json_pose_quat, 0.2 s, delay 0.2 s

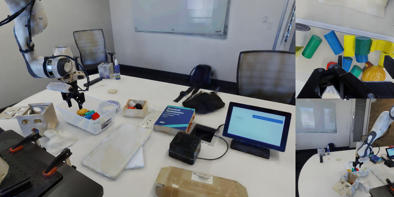R 511 228 123, 0 0 -100, -18 98 0, 72. Camera -61 -625 642, 76 47 -45, 52 -86 -3
{"arm": {"position": [0.511, 0.228, 0.123], "rotation": [0.002, 0.089, -0.996, -0.001], "gripper": 0.072}}

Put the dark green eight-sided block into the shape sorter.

{"arm": {"position": [0.513, 0.225, 0.076], "rotation": [0.002, 0.081, -0.997, -0.001]}}
